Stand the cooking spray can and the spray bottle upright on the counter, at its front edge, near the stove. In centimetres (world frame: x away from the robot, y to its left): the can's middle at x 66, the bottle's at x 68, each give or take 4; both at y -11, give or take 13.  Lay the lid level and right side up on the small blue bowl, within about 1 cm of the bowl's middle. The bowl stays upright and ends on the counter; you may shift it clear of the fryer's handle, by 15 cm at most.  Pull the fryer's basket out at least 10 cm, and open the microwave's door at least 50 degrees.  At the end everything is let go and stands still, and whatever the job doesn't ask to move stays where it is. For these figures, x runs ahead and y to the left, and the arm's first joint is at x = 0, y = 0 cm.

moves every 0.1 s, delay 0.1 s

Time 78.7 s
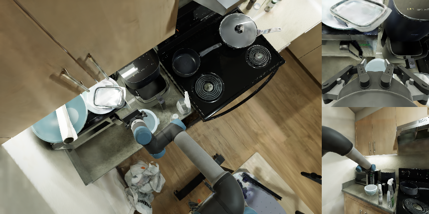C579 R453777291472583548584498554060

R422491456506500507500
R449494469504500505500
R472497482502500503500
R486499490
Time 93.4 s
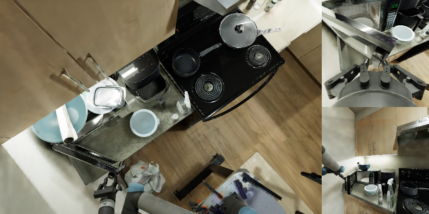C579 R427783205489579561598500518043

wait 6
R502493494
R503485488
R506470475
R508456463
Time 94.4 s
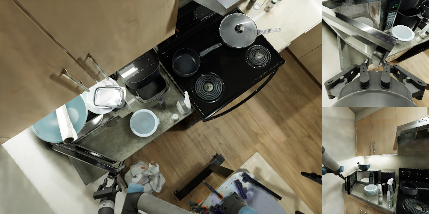C579 R428781202489579560598500518043

R521443463501500500540
R533434467501500501540
R530445477501500501540
R524460486500500501540
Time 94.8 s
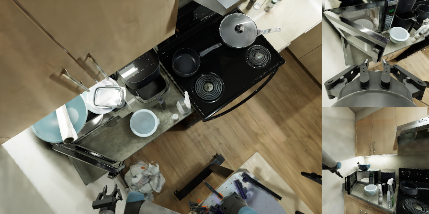C579 R432769194489579561598499518052

R515475493500500501533
R508486496500500500519
R505492498500500500506
R503495499
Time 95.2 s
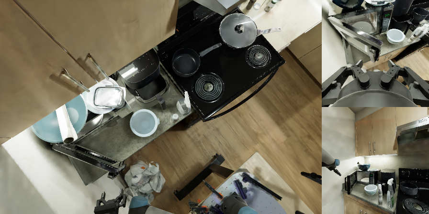C579 R435764193489579561598500518084

R502496500
R501498500
hold
hold
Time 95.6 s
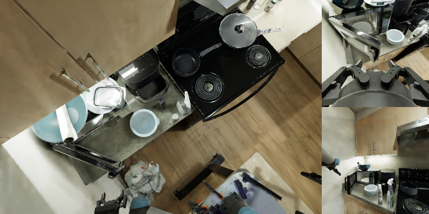C579 R436763192489579561598500518085

hold
hold
hold
hold
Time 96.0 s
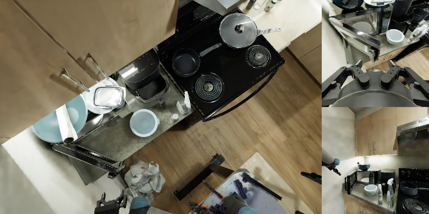C579 R436763192489579561598500518085

hold
hold
hold
hold
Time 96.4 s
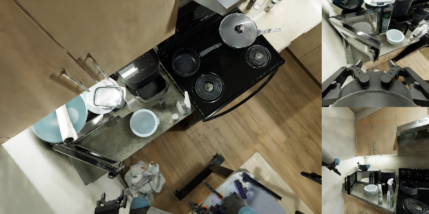C579 R436763192489579561598500518085

hold
hold
hold
hold
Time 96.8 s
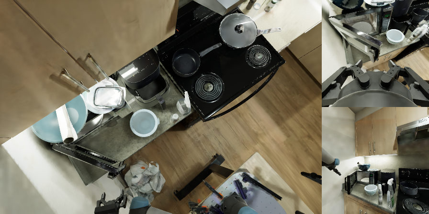C579 R436763192489579561598500518085

done
